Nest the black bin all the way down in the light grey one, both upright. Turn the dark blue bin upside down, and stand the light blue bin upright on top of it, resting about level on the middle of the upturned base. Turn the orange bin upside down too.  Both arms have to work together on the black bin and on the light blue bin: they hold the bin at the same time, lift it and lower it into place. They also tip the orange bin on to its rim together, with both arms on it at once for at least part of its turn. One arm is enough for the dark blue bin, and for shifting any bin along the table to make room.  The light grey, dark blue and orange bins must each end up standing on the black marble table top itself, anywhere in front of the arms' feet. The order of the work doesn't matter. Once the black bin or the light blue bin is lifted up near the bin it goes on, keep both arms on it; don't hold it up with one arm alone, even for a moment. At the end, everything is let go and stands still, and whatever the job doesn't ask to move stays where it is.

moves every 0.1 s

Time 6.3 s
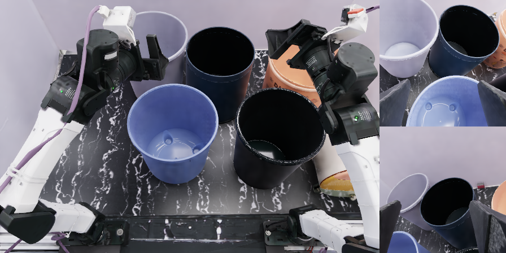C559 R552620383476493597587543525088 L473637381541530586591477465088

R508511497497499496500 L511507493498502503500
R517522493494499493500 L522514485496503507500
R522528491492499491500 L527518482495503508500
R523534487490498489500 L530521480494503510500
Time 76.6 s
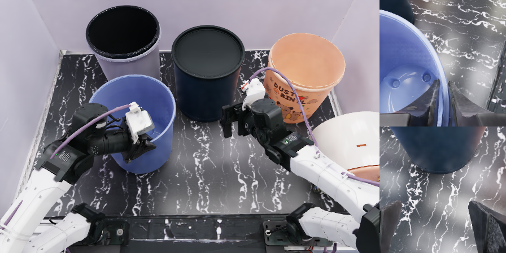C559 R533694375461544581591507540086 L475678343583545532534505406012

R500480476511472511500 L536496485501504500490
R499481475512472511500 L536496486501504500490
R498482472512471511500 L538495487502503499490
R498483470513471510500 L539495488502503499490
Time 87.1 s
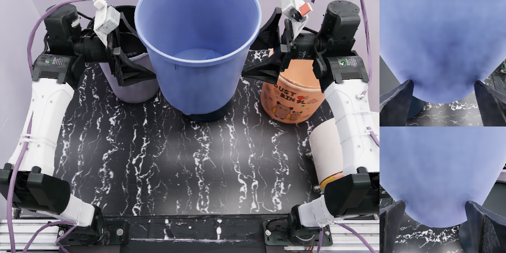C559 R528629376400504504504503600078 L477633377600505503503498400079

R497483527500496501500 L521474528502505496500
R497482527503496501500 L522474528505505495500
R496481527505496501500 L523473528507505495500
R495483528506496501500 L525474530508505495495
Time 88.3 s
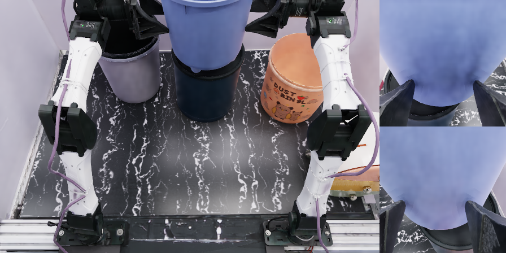C559 R534631413400502508508507599077 L483635415600497500500493400076

R485491500506494500500 L530479498508505496500
R485494499505494500500 L530481497507505496500
R484496498504493500500 L530484494506505496500
R484495497504493500500 L530483492507504496500
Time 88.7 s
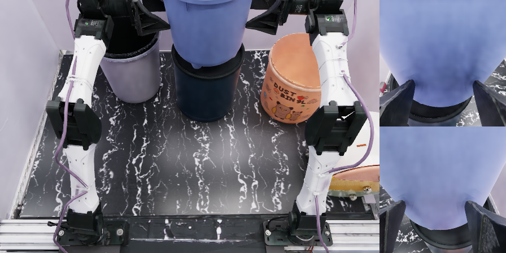C559 R535632417400502508508507599077 L484636420600496499499493400076

R483492495505493500500 L530481491508504496500
R483491494506493500500 L530478490508504496500
R483491493506494500500 L531477490508504496500
R483491493506494500500 L531478489508504497500
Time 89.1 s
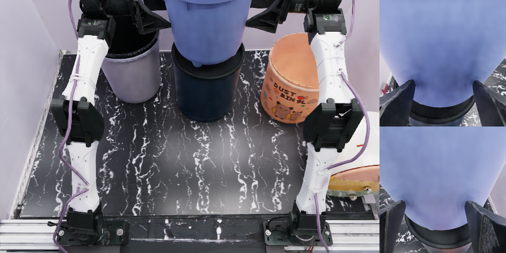C559 R536633419400502508508507599077 L485637422600495498498494400075

R483491490505494500500 L530479486507504497500
R482490489505494500500 L530479484506504497500
R482489487505494500500 L530481483505504497500
R482489487505494499500 L530480483506504497500
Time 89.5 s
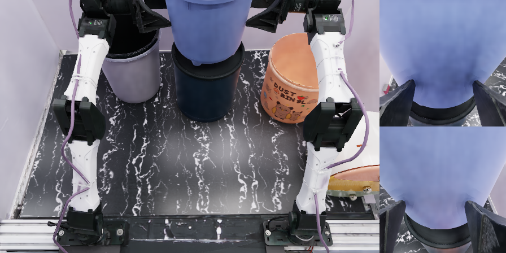C559 R536633420400501508508507599077 L485637423600495498498495400075

R482490487505494499500 L530481483506504497500
R482490488505494499500 L530481483506504497500
R482491487505494500500 L530481483506504497500
R482493488505494500500 L530482483505503497500
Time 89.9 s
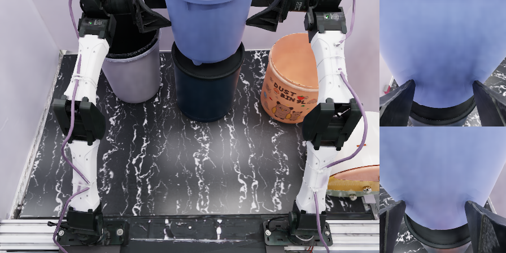C559 R536633420400502508508506600077 L485636423600495498498496400075

R482493488504494500500 L530482483505503498500
R482493488504494500500 L530482483505504498500
R481491487504494500500 L530482483505504498500
R481491487505494500500 L530481483505503497500
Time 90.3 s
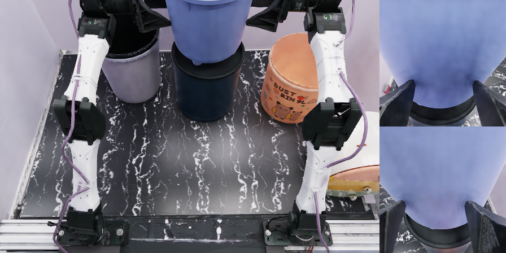C559 R536633420400502507507506600077 L485636423600495498498496400075

R481492487505495500500 L530483483505504497500
R481492487504495500500 L530483483505504497500
R481491487504495500500 L530483483505503497500
R481488486505495500500 L530483483505504498500
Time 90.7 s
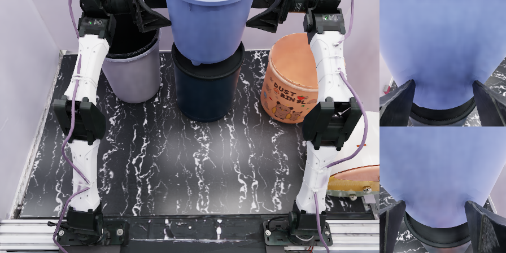C559 R536634420400502506507506600077 L485636423600495498498496400075

R481488486505495500500 L530483483505504498500
R481488486505495500500 L529482483505503497500
R481488487505495500500 L530482483505503497500
R481488487505495500500 L530482483506503497500
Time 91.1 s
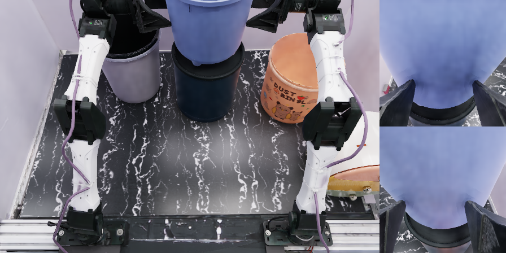C559 R536634420400502506507507600077 L485637423600495498497496400075

R481488487505495500500 L529480483505503497500
R481488487505495500500 L529480483505503497500
R483496487505496500500 L531487483505503497500
R485505487505496499500 L533493483505503496500
R485511487505496499500 L533499484505504497500
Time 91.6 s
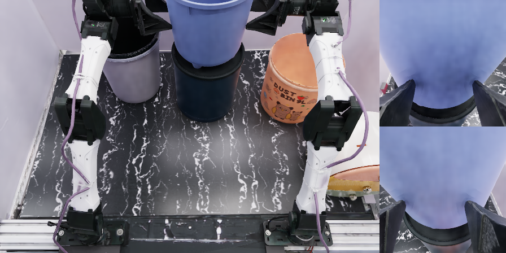C559 R537639422400502507507510599077 L485643424600496497497492400075

R485504484507496499500 L531492482507504497500
R484493480510496499500 L529480478510503496500
R482487480509496500500 L528477477509504497500
R483489481507496500500 L526479478507503497500
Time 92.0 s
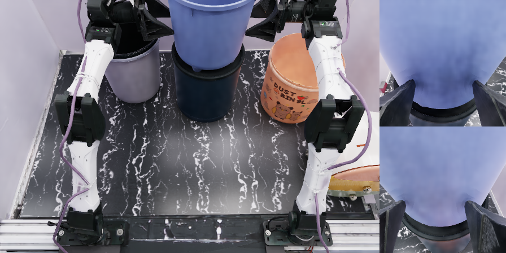C559 R537643422400502508508508599077 L486646425600495497497494400075

R484490483505496500500 L525481480506504498500
R485492484505496500500 L524483482505503498500
R486492485504496500500 L523485483504503499500
R487492485504497500500 L521488483504504499500
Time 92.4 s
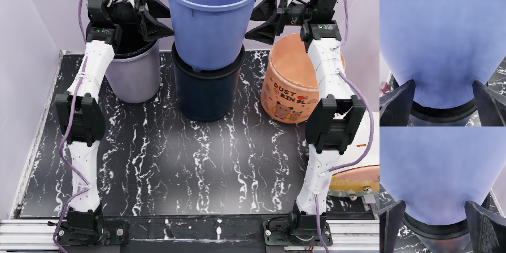C559 R537646421400502508508508599077 L486646425600495497496496400075

R488491486504497499500 L520489484503503499500
R488487486505498499500 L520487484503503499500
R488485486505497499500 L520485484503503499500
R488483486505498500500 L519482484503503499500
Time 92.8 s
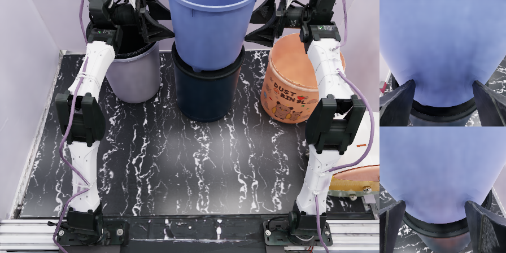C559 R537648421400503507508509599077 L487648425600496496496496400075

R487482486505497500500 L519482484503503498500
R488482487506497500500 L519482484503502498500
R487482487506497500500 L519481484503502498500
R487482487506497500500 L519481485503502498500
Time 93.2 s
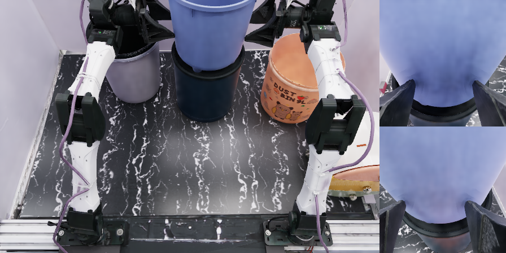C559 R537648421400503507508509599077 L487648425600495496495496400075

R488482487506498500500 L519481484503502499500
R487482487506497500500 L519481484503502499500
R497482490506500500500 L508482489503500499500
R506483493506502500500 L498483493503498498500
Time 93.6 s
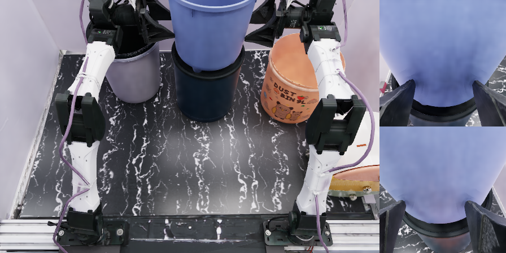C559 R537648421400503507508509599077 L487648424600496496495496400075

R515483496506504500500 L489483496503496498500
R524483499505507500500 L480484500503494498500
R530488498505509499500 L471489491503491499500
R534493496505512498500 L464493481503488500500
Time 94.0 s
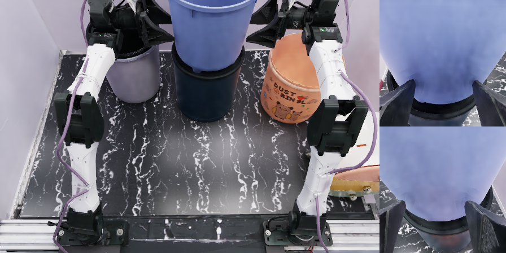C559 R540648420400503509509509599076 L486652422600496496496491400075

R530493496504511498500 L467488481505489500500
R526497495504512497500 L469483478510488500500
R522501495503512496500 L474487476510487501500
R521506494502513495500 L476504472505486501500
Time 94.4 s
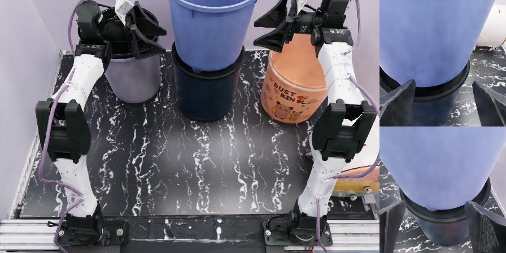C559 R544648417401504514514507599076 L480653411600498501501492400075

R524508494502513494495 L475507473505485501500
R525509494502514494495 L474507474506484502500
R525510494501513493500 L474507476506484502500
R525511493501513492485 L475509476505484503505
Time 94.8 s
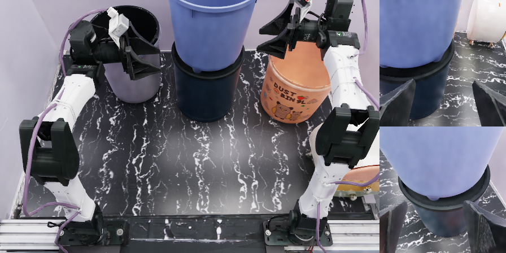C559 R547652414403508521522508597070 L476658399600500508508492401075

R525509493502512491486 L476510475505484503505
R526509492502512491490 L476513476504484503500
R526510490501512491485 L476515475504484503508
R527510489501511490485 L476516475504484504507
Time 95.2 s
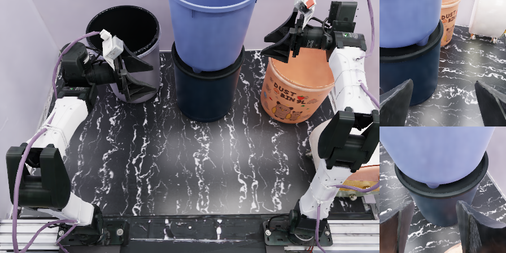C559 R551655411405514527528507596049 L471664387599502517517492402083

R526510489501511490489 L477516476503485504505
R527510489501510490500 L478516476503485504500
R527511488501510489500 L478518476503485504500
R527510488501509489500 L478521476502485504500
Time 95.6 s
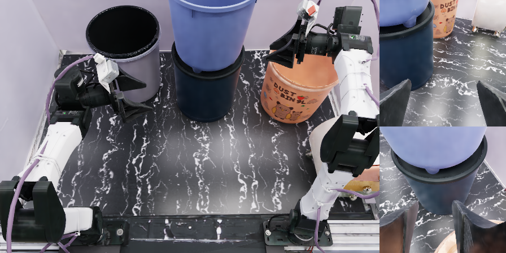C559 R555659408408521532534506594043 L468669375597505525526494403086

R528511487500509489500 L478522476502485504500
R528511486500508489500 L479522476502485504500
R529512486499508489500 L480523477501485504500
R529512485499507488500 L480524476501485504500
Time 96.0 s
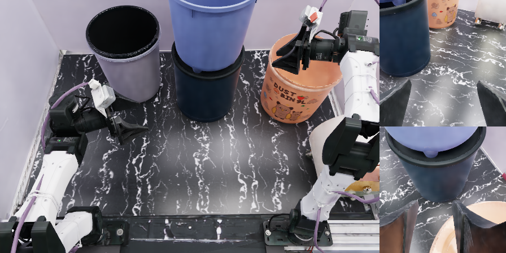C559 R560662405411528536539505592043 L464676363594507534534496406086

R529512484499507488500 L480525477501485504500
R528511484499507489500 L481526479500486503500
R524506486500506491500 L484520488499488503500
R522504487500505491500 L486518493499489502500
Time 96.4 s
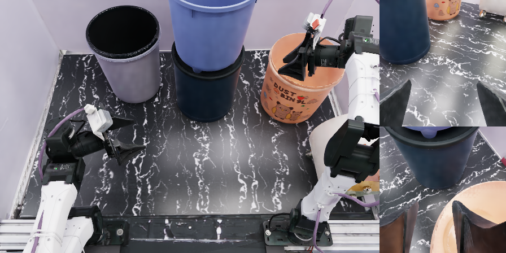C559 R565665402415535539542504590043 L461681353591508541541500409086

R520503488501504492500 L487516496499490502500
R520504489500504492500 L486519495498490502500
R520502490501504493500 L487515496499490502500
R519502490500504493500 L488511499500491502500
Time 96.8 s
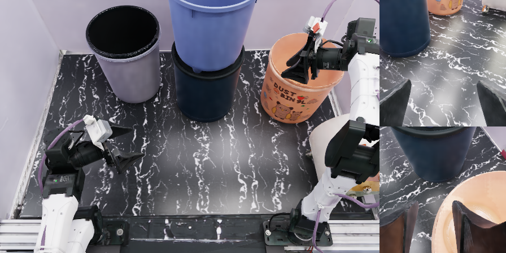C559 R567667400417539539544503590043 L460686349589509545545500411086

R517500491501504494500 L489511500499492501500
R516500491500504494500 L489510502499492501500
R515499492501504495500 L489509502499492501500
R516500492501504495500 L490508501500492501500
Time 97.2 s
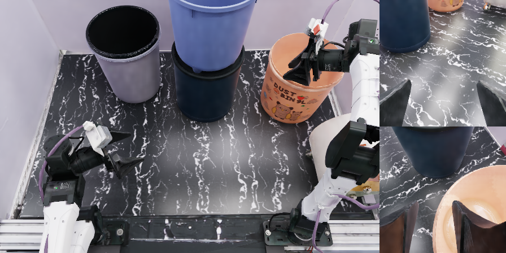C559 R568668399418541540544502590043 L459688347588510546547500412086

R516500492501503495500 L491507501500493501500
R515499493501503495500 L491506504500493501500
R513498494501503496500 L491504507499493501500
R512497495501503496500 L491503508499494501500
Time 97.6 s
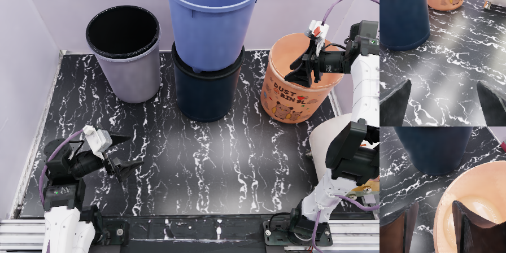C559 R569669398419542540545502589043 L459689346588510547547500412086

R512497496501503497500 L491502508500494501500
R511497496501503497500 L491501508500494501500
R510496496501502497500 L492501508501494501500
R506496497 L493500507500495501500
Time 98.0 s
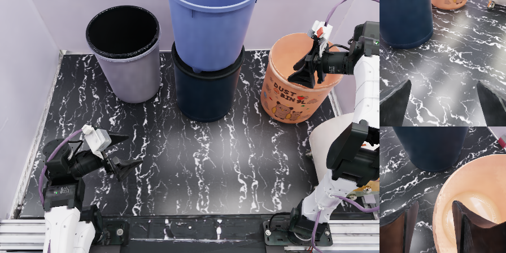C559 R572669397420544542547501588043 L458690347586510550550500414086

R502497498 L496500505500497501500
R501497500 L497500503
R500497501 L499499502
R500497502
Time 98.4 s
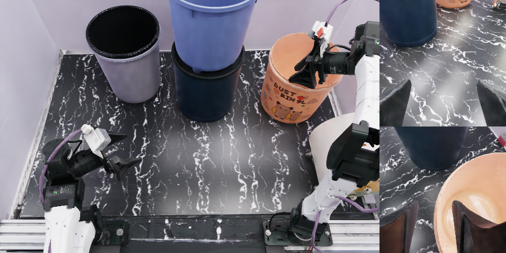C559 R572668397421545542547500589043 L457690348585511552552500415086

R500499502
L501498500
L501497499
L501497499
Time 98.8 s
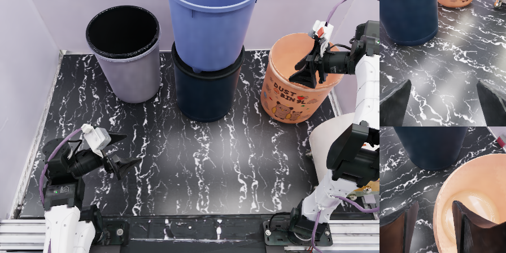C559 R572668397421545542547500589043 L456691348584511553553499415086

L501497499
L501497499
L501497500
L501497500
L501497500
L500497500
L500497500
L500497500
L501498500
L500499500
L500499500
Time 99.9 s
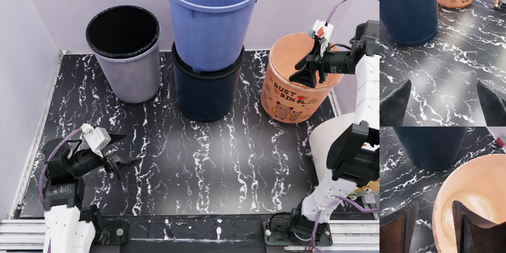C559 R572668397421544542546499589043 L456690348584511553553500415086

hold
R499516500
R499531500
R499530499
R499531500
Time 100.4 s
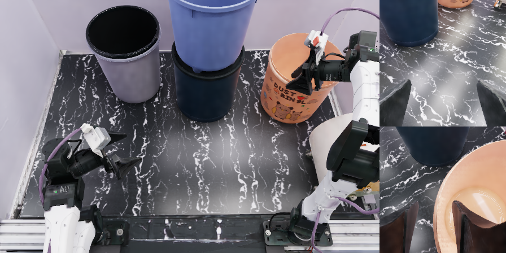C559 R572677397420545540547503588043 L456690348584511553553500415086

R499528502504500499500
R499523500504500499500
R499512500503500499460
R499498502504500499460
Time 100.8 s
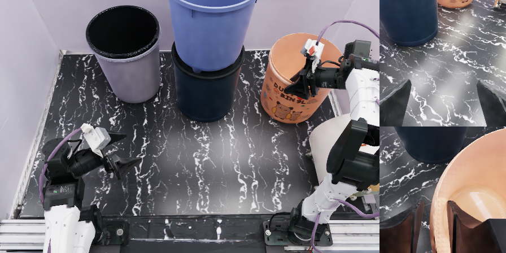C559 R572683397421544542547500588020 L456690348584511552553500415086

R499499500502500500472
R498500498501500500492
R498500498501500500491
R498500498501500500491
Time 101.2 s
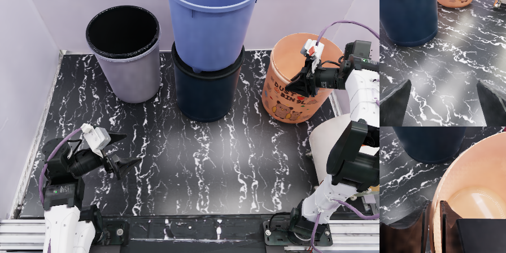C559 R572683397421544542547499588010 L456690348585511552553500415086

R495488494
R491477489500499500491
R484476477500498500491
R477474466501497500491
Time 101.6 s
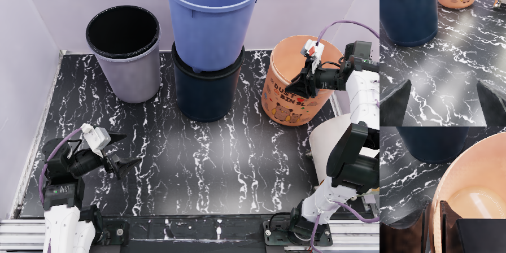C559 R571682394421545542548502588011 L456690348585511552553500415086

R476476467502496500491
R474481464503496500491
R475487466503496500491
R476493466503496499491
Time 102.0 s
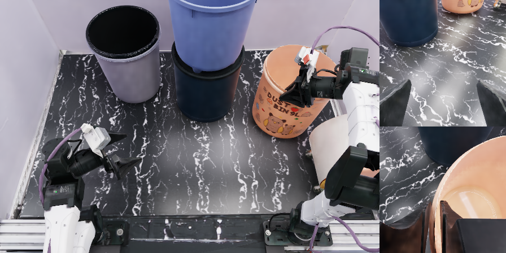C559 R563678382420545539545503589011 L456690348585511552553500415086

R474492466504496499491
R474491466504495500491
R475492468504496500491
R475491468504496500491
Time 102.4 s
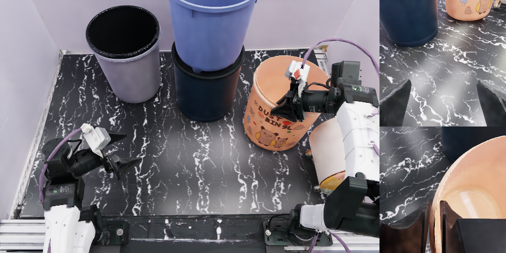C559 R555678370418545535541504591011 L456690348585511552553500415086

R475492468505495499491
R475492469505495499491
R475492470505495499491
R474493472505495499491
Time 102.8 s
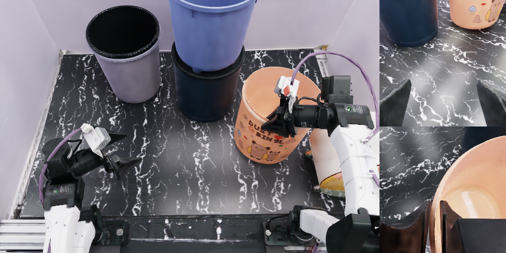C559 R546678357416545530536504593011 L456690348585511552553500415086

R475493474505495500491
R473492475505494500491
R472492477505494500491
R472492479505494500491
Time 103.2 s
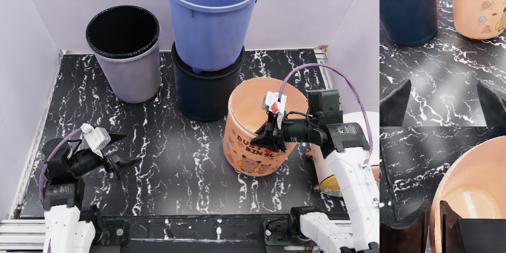C559 R537678345414545523528504596011 L456690348585511552553500415086

R470492480506494500491
R469492482506494500491
R468492484506495501491
R465491487506495501491
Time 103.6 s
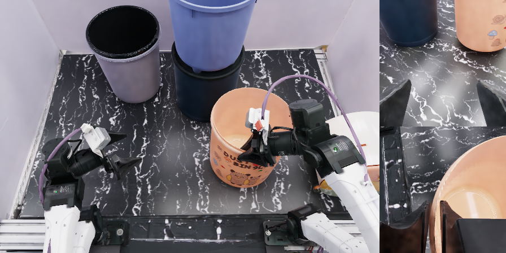C559 R528678334412546513516504599011 L456690348585511552553500415086

R463490490506496502491
R461489493505497502491
R459489494505497503491
R457489496506498503491
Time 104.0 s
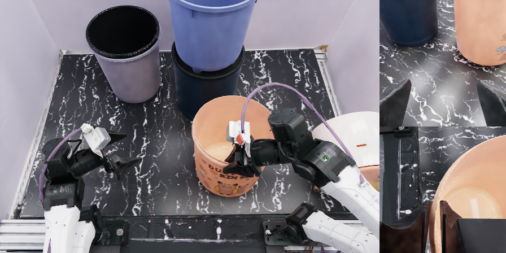C559 R517679326412548503506504600011 L456690348585511552553500415086

R457489497506498504491
R455490496506498504491
R453490495505499505491
R456490496505500505491
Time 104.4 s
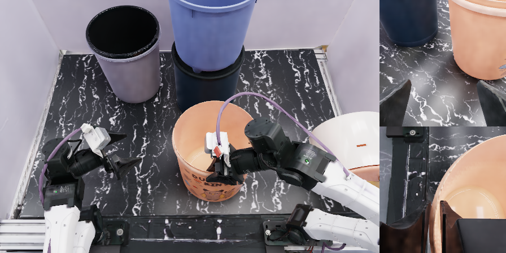C559 R506680320413549497497503600011 L456690348585511552553500415086

R459498495504500506491
R462505496504501506491
R471504500504502506491
R479502504503503505491
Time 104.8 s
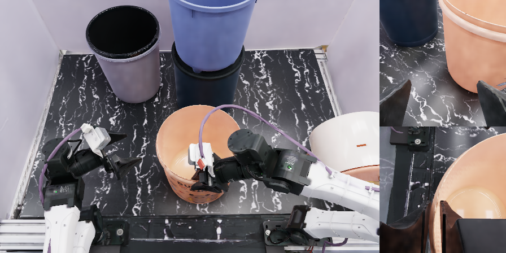C559 R497683317412547495494500600011 L456690348585511552553500415086

R488499508501504503527
R491498508501504502527
R492498507501503502524
R493499507501503501500
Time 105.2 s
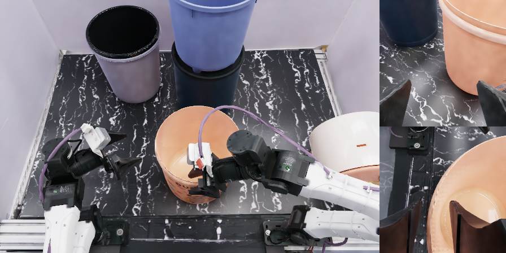C559 R496682317411545495495499600036 L456690348585511552553500415086

R493500507501503501500
R494501507
R495500506
R497484504
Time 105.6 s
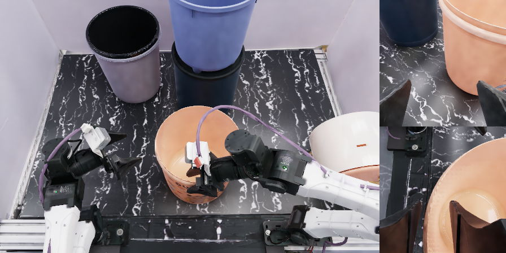C559 R495683318411545497496499600036 L456690348585511552553500415086

R498469502
R499454501
R501460500
R514471506499501500500 L502505500500502500500
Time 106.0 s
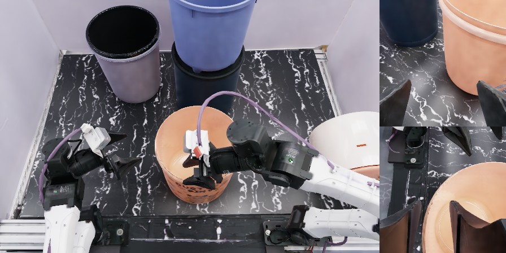C559 R493670319409541499497497600036 L456690348585511552553500415086

R527485513498502500500 L504510500500504500500
R527491512498502499500 L504510500500504500500
R532489513500502504500 L504516500500506499500
R534491510501500506500 L506522498499508499500
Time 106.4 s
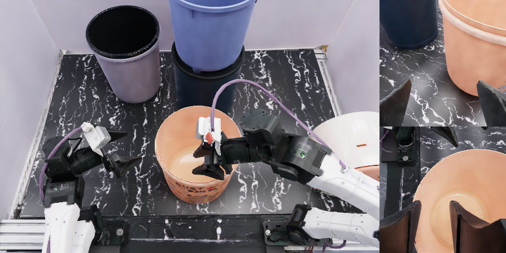C559 R500668326408539505504499600036 L457690349586510550550502414086

R536497512501499507500 L507527498499509499500
R540502516501501507518 L508529497498509499500
R538504513501499507518 L508528495499510499500
R535503510502498508512 L509525494500510499500
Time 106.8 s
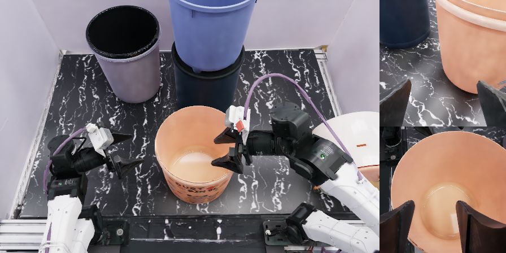C559 R513668334407533514514499599053 L458696350590510543544500410086

R536500508502497509533 L508526493500510499500
R536500505503496511533 L509526491500510499500
R534499503503496511524 L508525491501510499500
R534506498502495511500 L509525489501510499500
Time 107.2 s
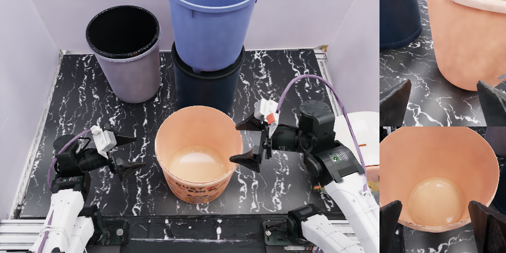C559 R526670341405524522522499597086 L460701350593509536536499407086

R532512494502495511500 L509525489501510499500
R529515492501494511500 L508524488501509499500
R519525489500492510500 L508521488501509499500
R508530485500490509500 L508519489501508500500
